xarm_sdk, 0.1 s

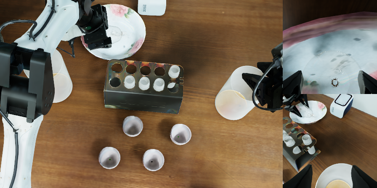R 324 -276 229, 67 55 -49, 61 -79 -5, 45. L 528 80 44, 21 -34 -92, 97 20 15, 65. Camera 4 3 856, 38 -4 -92, 1 -100 4
right.set_servo_cartesian([323.9, -276.4, 229.1, -174.6, -60.4, 33.2])
right.set_gripper_position(389)
left.set_servo_cartesian([528.2, 80.0, 43.7, 171.0, 21.8, 98.2])
left.set_gripper_position(559)

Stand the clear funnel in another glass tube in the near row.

right.set_servo_cartesian([323.9, -276.5, 229.2, -174.5, -60.4, 33.1])
right.set_gripper_position(396)
left.set_servo_cartesian([529.3, 76.4, 79.9, 163.4, 19.7, 87.0])
left.set_gripper_position(525)
